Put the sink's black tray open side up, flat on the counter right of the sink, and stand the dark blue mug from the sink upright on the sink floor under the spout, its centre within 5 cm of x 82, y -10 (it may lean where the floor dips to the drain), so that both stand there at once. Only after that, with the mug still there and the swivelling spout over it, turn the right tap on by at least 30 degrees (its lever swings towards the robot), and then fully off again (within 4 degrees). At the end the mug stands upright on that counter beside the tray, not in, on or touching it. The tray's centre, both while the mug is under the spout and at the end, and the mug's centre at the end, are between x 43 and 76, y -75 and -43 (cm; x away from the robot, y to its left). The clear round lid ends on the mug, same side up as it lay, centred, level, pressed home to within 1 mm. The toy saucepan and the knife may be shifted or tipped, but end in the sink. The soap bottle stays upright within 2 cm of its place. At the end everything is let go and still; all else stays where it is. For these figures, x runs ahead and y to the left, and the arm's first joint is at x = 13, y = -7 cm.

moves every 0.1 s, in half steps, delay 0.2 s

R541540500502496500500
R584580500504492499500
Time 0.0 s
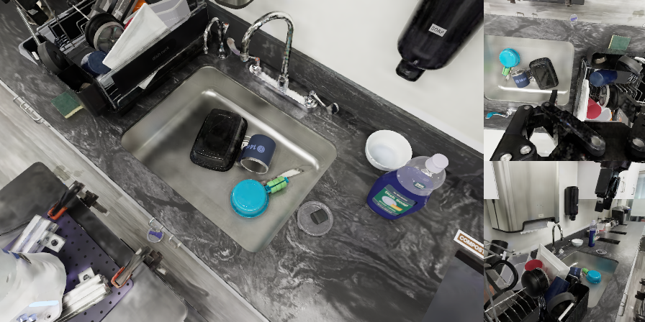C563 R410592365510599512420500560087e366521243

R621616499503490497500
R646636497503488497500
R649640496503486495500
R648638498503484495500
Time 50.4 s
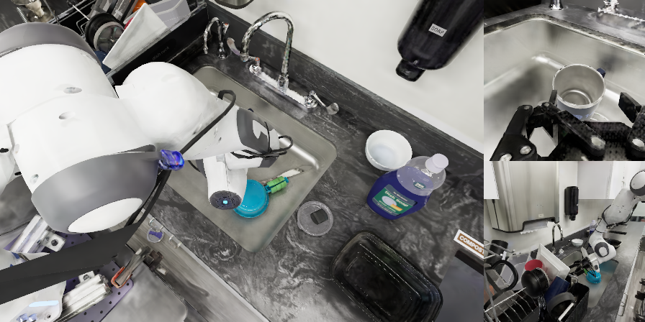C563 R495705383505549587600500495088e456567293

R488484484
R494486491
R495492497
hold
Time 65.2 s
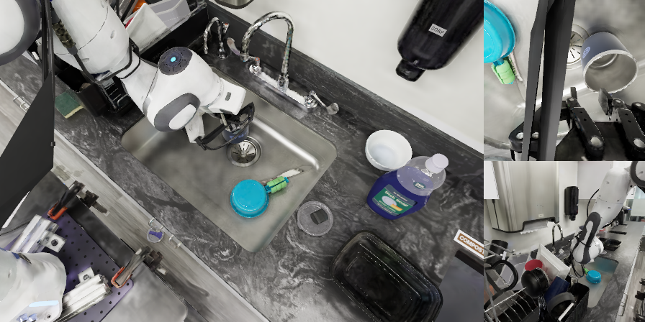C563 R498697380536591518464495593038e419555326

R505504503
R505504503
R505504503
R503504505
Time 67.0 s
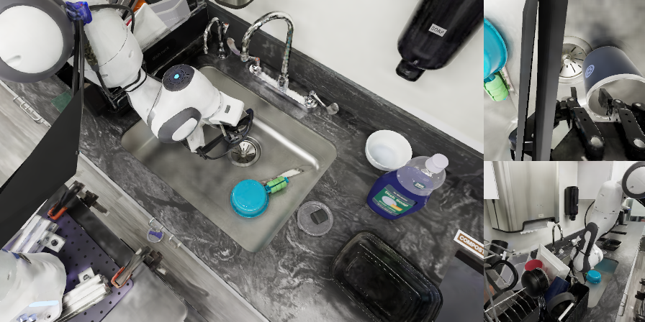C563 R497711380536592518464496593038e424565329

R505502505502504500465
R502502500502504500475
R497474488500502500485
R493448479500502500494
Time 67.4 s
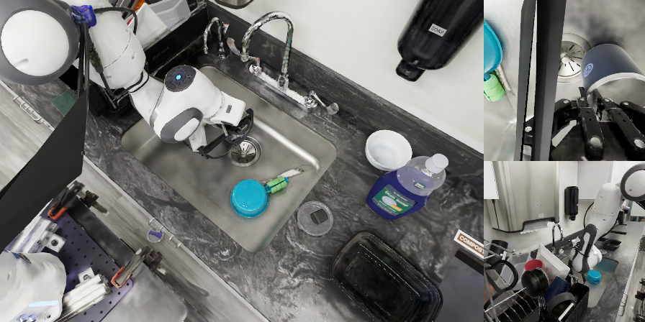C563 R498711382536591519464495593006e424566330

R495414454500502500494
R498380426498502500493
R502352392
R503336365
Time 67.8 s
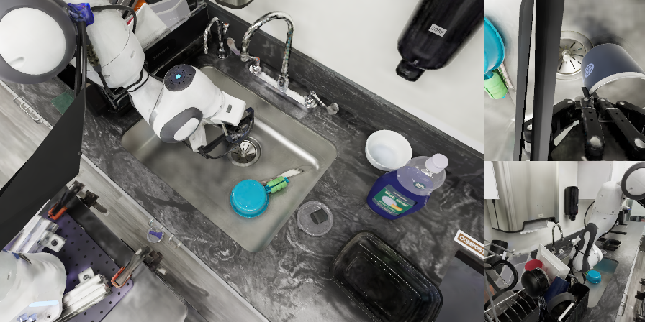C563 R500706379537591519466495594006e424561327

R502332345495496503493
R500336333495494505494
R496352328493494506493
R492366327494492508493
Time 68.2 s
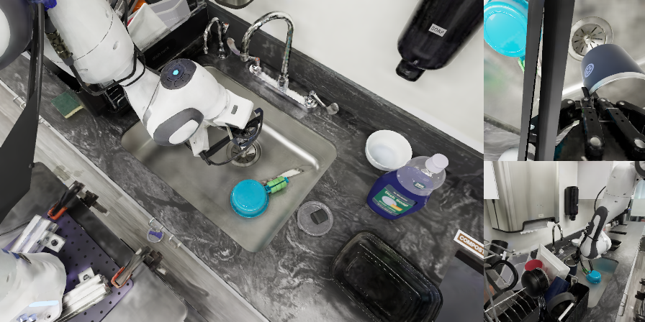C563 R506686362540590518468496595006e423546314

R493384324494492508494
R497398323496492507493
R501416322496492507494
R507428321495492505493
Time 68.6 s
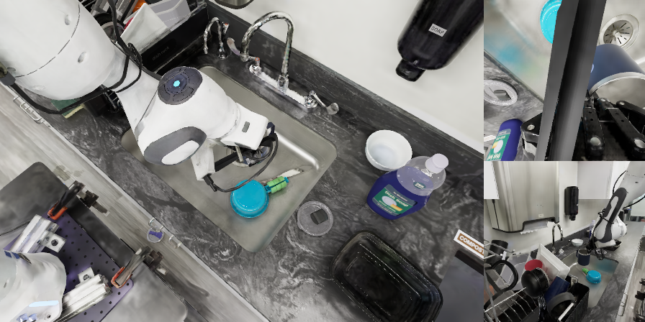C563 R511671337539591515468497595006e422532296

R510438324495492505493
R514448332495492503493
R517456329497492503494
R522462325497492503494
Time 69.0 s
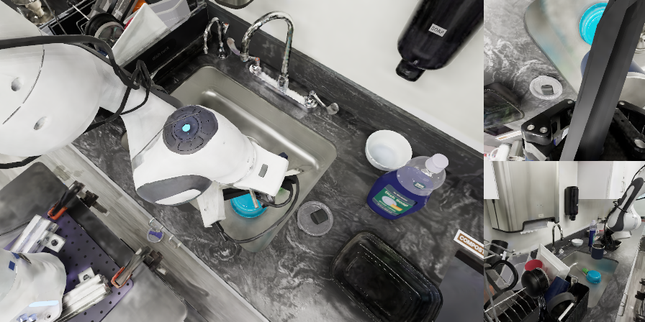C563 R518664310537592514468498595006e422526277

R526474322497492505493
R534482322497494503493
R537498351497494503494
R536514380499494502493
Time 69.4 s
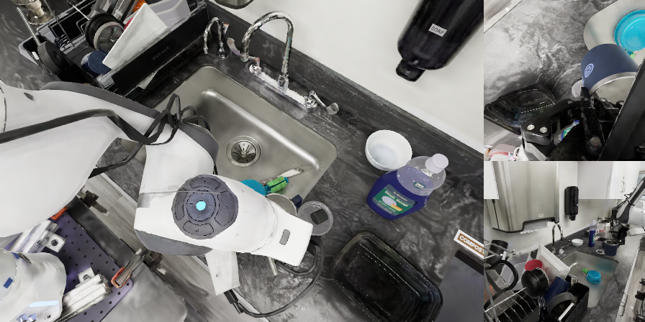C563 R523662280537592512468500595006e423525265

R528540429501492504494
R522560464503492503494
R515548492505494503493
R510528506504494501494
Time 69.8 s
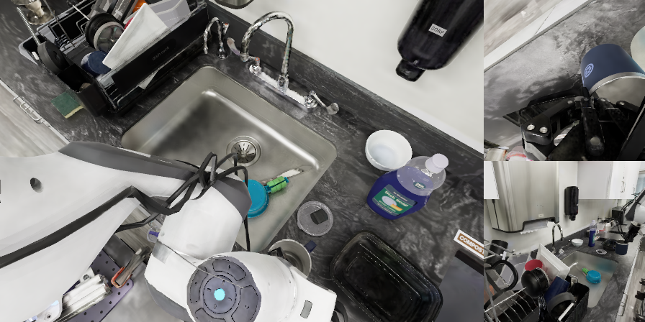C563 R528666262536593511467502594006e426527258

R509506510
R506492509
R505486505
R503486503
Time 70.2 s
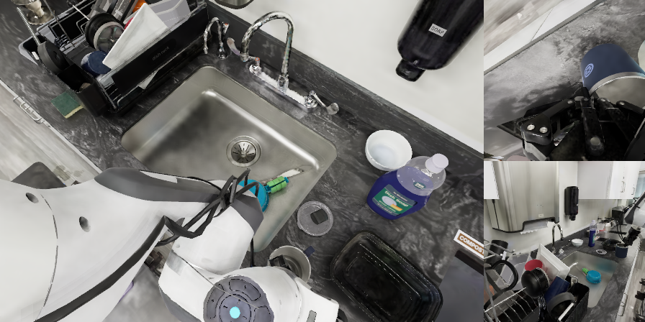C563 R529671263534593513466499594006e431530255

R500488502
R496490499
R494492500
R494494500
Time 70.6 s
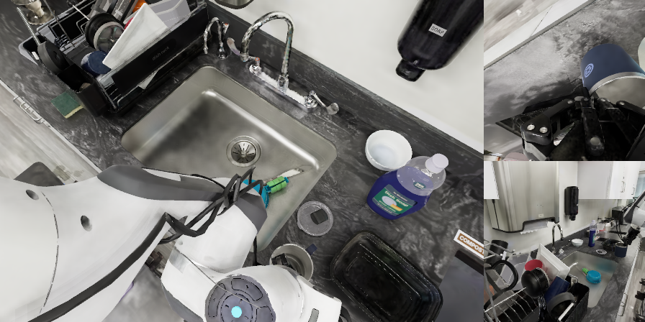C563 R530670263535593514465499594006e431530255

R494494500
R492496500
R492498500
R490500500
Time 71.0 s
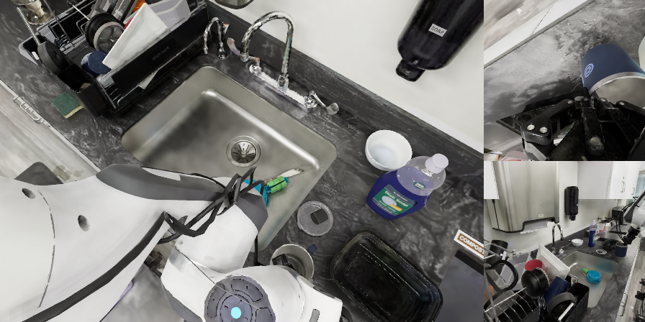C563 R530669263536592513465500594006e430530255

R492502500
R494502501
hold
hold
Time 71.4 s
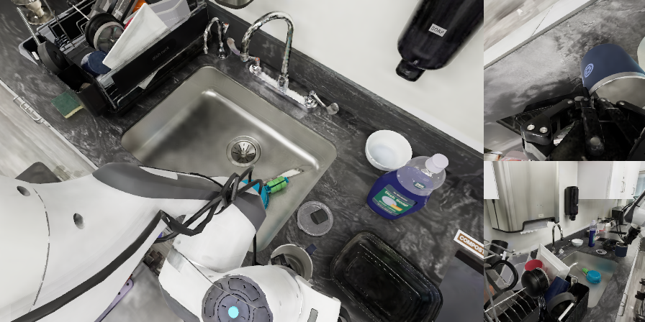C563 R529669263535593513465500594006e430529255

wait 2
R500512502
R500524502
R502528501
R504532501
R508528500
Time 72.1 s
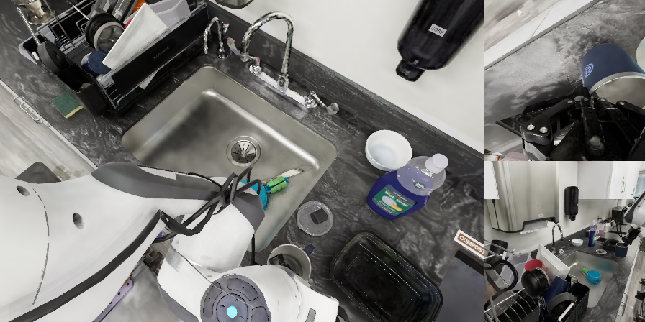C563 R528670263535593513465500594006e430529255

R510524500
R512518497499500496523
R514514497499500496523
R514490497499500496523
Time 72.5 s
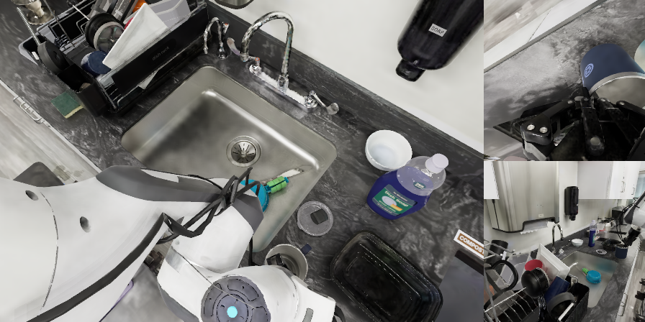C563 R527672264533593514465499594006e431530255

R512470497499500496513
R510450498
R506434499
R517448543495496512505
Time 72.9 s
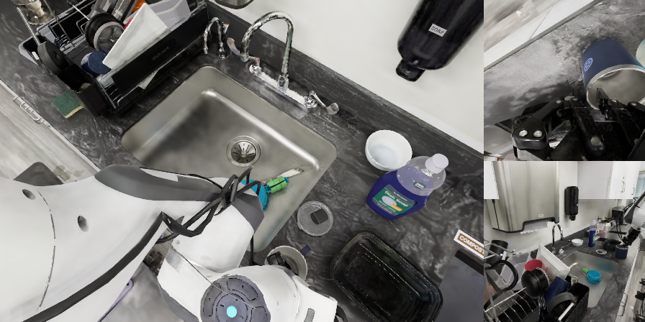C563 R529669263536593513465500594029e429529256

R513468552493496514506
R532486595484492525500
R543506621481488532506
R557518636476486537506
